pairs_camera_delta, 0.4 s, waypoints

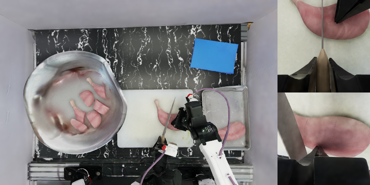R 177 149 797, -27 -8 96, 91 29 29, 0. L 116 229 780, 25 -79 55, 95 31 2, 20. Camera 852, -1 2 -100

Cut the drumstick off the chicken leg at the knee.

R: position x=+1 y=-2 z=+8 rotation rx=+0.6 ry=+0.3 rz=-0.3 | L: position x=+3 y=+1 z=-4 rotation rx=+1.1 ry=+0.6 rz=-0.6 grip=-20
